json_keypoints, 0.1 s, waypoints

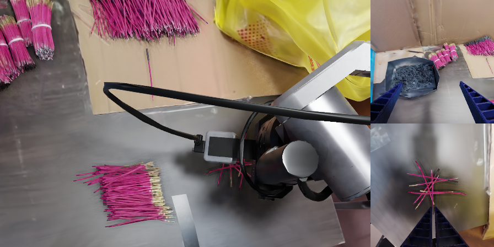R 221 -99 39, 1 0 -100, 88 -47 1, 7. L 352 328 237, 81 -20 -56, -26 -97 -3, 103. Camera 226 141 715, 13 -21 -97, -37 -92 15
{"right": {"points": [219.5, -98.1, 159.3, 208.9, -92.3, 39.1, 232.8, -105.0, 39.4]}, "left": {"points": [255.0, 351.3, 303.9, 336.2, 268.3, 235.1, 367.9, 387.5, 239.3]}}

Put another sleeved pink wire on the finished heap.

{"right": {"points": [220.0, -99.5, 142.3, 208.7, -93.5, 22.2, 232.1, -105.9, 22.3]}}
